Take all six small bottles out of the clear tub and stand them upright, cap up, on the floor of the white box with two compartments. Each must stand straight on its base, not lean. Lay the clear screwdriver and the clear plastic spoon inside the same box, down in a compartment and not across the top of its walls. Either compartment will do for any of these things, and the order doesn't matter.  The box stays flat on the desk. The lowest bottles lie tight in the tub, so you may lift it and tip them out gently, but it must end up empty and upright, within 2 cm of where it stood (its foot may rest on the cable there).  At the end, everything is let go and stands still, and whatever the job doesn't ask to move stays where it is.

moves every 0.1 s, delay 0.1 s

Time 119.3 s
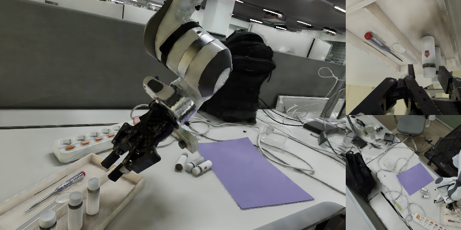C521 R481569337442571460560503420041e563425318

R540469536502487496500
R548474552502484496500
R552480564503482496500
R553488570503480496500
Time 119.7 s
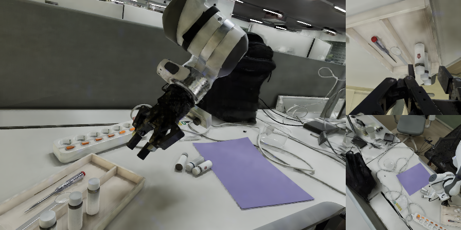C521 R494561349452576455571504430041e568422316

R553494572502479496500
R550501573502478496500
R548507574501477497500
R543517569501478498500
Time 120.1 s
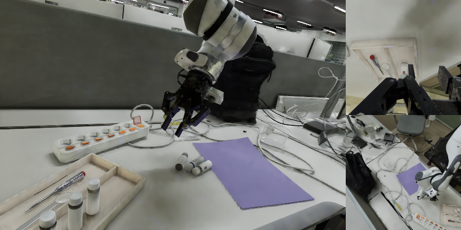C521 R510557368466581452583503445041e572424320

R539524565500480499500
R530536552499483500500
R522545541499486500500e505553544
R511546526498490500500e506548537
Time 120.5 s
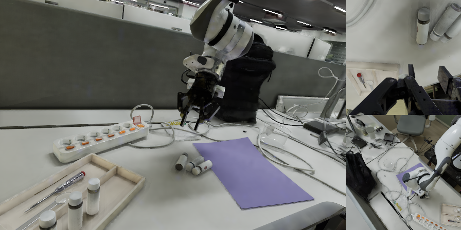C521 R526562389480584450593501464041e574435332

R503544515497494501500
R497531508497496502500
R495520505498498503500
R494510503499498503500
